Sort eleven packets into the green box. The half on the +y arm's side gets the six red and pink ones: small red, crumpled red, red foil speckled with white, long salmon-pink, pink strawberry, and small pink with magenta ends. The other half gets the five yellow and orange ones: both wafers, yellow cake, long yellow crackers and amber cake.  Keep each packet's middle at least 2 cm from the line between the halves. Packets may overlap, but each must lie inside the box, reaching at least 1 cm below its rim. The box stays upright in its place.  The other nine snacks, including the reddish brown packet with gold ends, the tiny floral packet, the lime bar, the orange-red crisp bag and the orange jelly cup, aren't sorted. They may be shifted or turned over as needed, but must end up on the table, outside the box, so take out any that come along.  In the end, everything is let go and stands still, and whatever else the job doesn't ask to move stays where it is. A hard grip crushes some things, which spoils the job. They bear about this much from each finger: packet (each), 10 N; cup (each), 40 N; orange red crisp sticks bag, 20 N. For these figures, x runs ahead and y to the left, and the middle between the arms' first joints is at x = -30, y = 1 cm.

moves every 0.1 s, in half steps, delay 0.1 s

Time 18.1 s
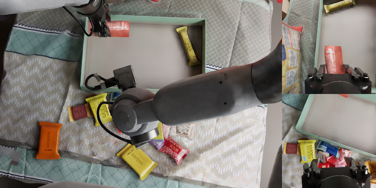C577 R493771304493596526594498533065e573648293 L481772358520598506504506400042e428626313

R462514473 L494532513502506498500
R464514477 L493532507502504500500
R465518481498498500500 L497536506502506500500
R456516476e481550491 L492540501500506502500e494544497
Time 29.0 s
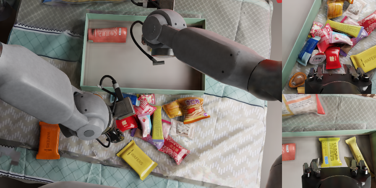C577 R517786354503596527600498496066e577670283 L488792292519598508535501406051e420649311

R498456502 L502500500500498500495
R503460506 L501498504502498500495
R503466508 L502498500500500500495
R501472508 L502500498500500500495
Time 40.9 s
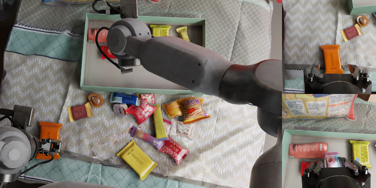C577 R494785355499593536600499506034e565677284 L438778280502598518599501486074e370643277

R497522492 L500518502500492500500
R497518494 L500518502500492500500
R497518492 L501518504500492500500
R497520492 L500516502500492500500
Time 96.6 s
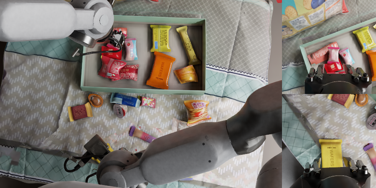C577 R482793266488598513570499571058e570681279 L482773351507598521593501462050e412641309

hold
hold
hold
R500478500
R500456500
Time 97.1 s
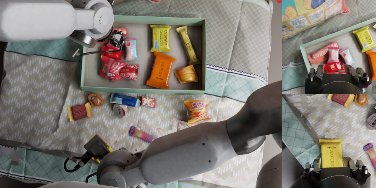C577 R482793265488598513570499571058e571681279 L482773351507598521593501462050e412641309

R502436512
R506428525502504502500
R506430525502506502500e525470507 Le511488505
R511438535504508501500 Le513486506
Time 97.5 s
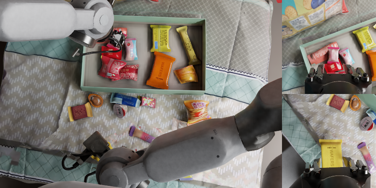C577 R483781266488599512572500570058e574677280 L482773351507598520593501462050e412641309

R519442548504512501500
R514464541502510502500
R514474546504508501500
R525474553502512502500e524458511
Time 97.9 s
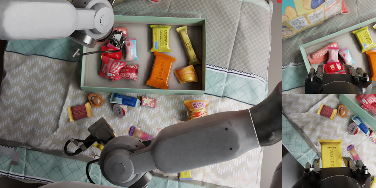C577 R486773272488598514576500564058e580671281 L482773351507598521593501462050e413640310

R532474570504514501500e528452510
R532480574504514499500 Le513486504
R532488570504516499500 Le515486506
R532490574504516499500
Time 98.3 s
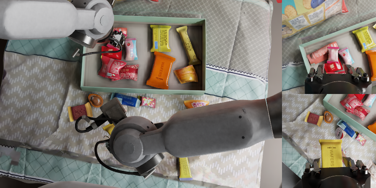C577 R492769283489598516582500557058e585665281 L482773351507598520593501462050e414639310

R534494572504514499500
R535494576504514501500
R534494574504514501500
R535494576504516499500e512472502
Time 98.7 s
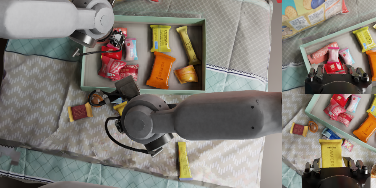C577 R498769295490598518588500548058e589661280 L482773351507598521593501462050e414638310

R534494574504516499500e509472505 L483496496
R537494576506514499500 L466494490e475482493
R536494572504516499500 L446494487
R534492572504516499500 L439492484502500500500
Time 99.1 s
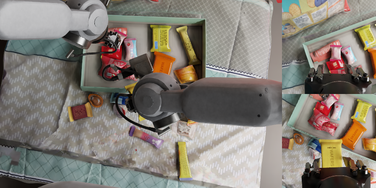C577 R504769308492598520592500538058e592658279 L478772350508598521593501462050e411636309

R535492576504514499500 L437490482
R536492574504514499500 L440492478
R537492576504516499500 L441490480502500500500
R536496574504516499500 L441490480e441492468
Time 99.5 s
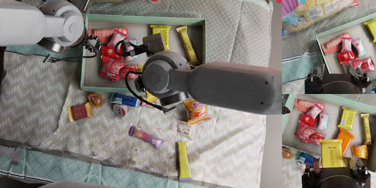C577 R511769320494598521596500529058e593656279 L466771347508597522592501462050e401632305

R532512568504516499500e491490509 L441492480502498498500e439494464
R528528559504514499500e486498512 L443492482
R520540542504512499500 L445492479
R516542526502512500500 L453492484
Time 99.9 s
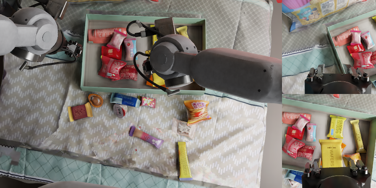C577 R516773332496597524598499519058e591657280 L454769343509597524593501463050e390631299

R507544507500508500500 L464494487502500500500
R505524505 L479496493
R503518504 L483498492
R501520504 L483496494
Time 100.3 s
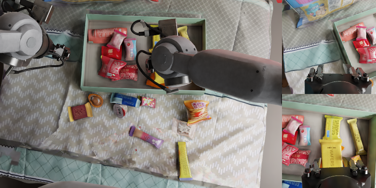C577 R518780334497597525599499514058e589660281 L447768341509597524593501463050e385629294

R502522500 L479498493
R502518500 L483498494
R500516502 L485498496
R500514502 L485498496
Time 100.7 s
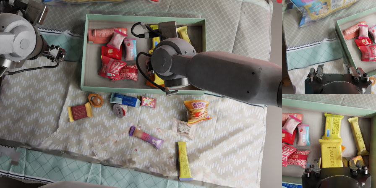C577 R518784334497597525599499514058e588662281 L444767340509597524593501463050e382628292

R502514502 L485498494
R500514502 L485498494
R500508502 L492500497
hold
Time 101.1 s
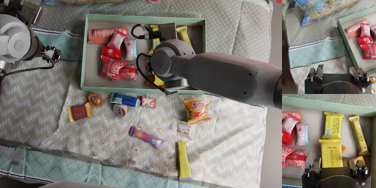C577 R518787334497597525599499514058e587663281 L442767339509597524593501463050e381628291

hold
hold
R500500502500500500514
R500500502500500500512
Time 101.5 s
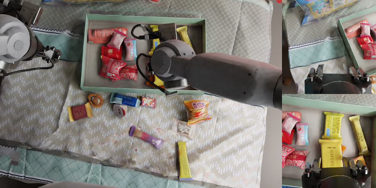C577 R518787334497597525599499514059e587664281 L442767339509597524593501463050e381628291

R500500500500500500508
hold
hold
hold
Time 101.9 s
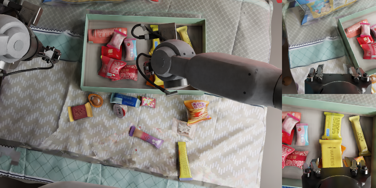C577 R518787334497597525599499514068e587663281 L442767339509597524593501463050e381628291

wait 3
R501480496
R501462492
R509436493
R517422492
R535438489
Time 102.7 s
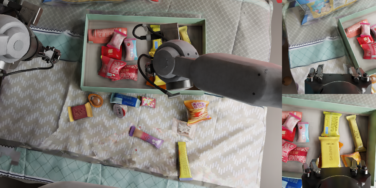C577 R520779331498597524599499514068e591660279 L442767339509597524593501463050e381628291

R545458490
R557476490
R557482492
R559484492504500499500
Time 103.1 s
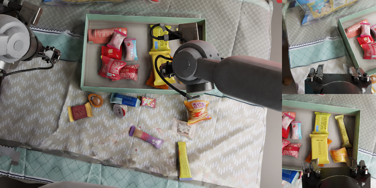C577 R530773328497597524599499514068e601654273 L442767339509597524593501463050e381628291

R559484492
R559484490
R560484494
R560484496
